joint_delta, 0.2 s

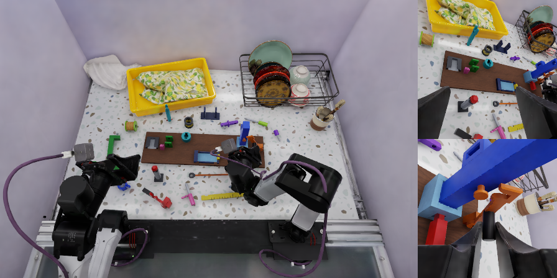R joints 56 99 22 57 67 -32, 293 -167 86, 96 -23 -14, -4 -64 77, 16. L joints -4 8 38 -41 7 -27, 169 255 257, 96 -19 -19, -8 -88 47, 85. Camera -159 8 966, 49 -1 -87, 0 -100 1

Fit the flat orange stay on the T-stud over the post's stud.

R510526522497528457484
